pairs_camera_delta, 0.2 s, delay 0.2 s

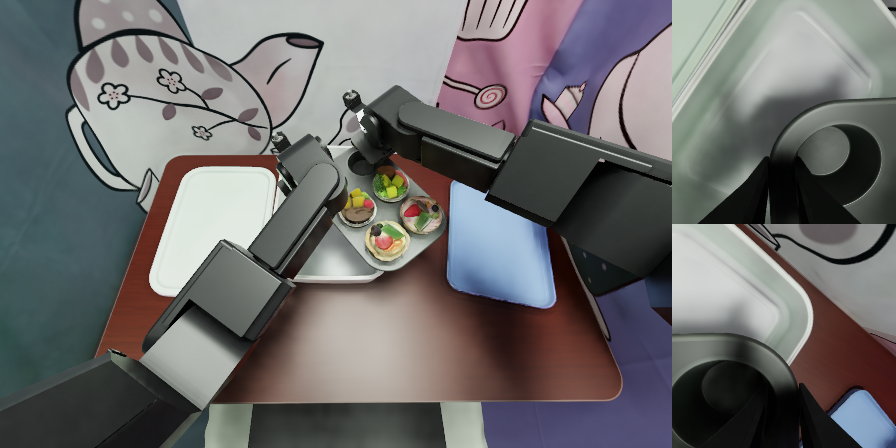R 88 -149 636, 3 15 99, 79 -61 7, 24. L -41 -58 602, 4 19 98, 80 -60 9, 19. Base. Camera 628, -1 -50 -86

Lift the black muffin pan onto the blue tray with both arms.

R: position x=+7 y=+2 z=+5 rotation rx=-0.4 ry=+1.0 rz=+0.2 grip=-24 | L: position x=+3 y=-4 z=-3 rotation rx=+0.6 ry=+0.4 rz=+0.0 grip=-19 | base forward=+0 left=+0 turn_left=+0.0
